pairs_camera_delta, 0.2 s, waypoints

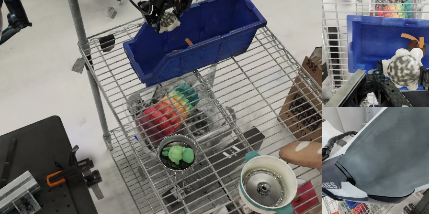R 13 -205 993, -1 53 85, 88 -41 26, 50. Camera 904, 0 -53 -85

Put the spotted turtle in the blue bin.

position x=+3 y=+3 z=+10 rotation rx=+0.3 ry=+1.4 rz=+1.0 grip=-39
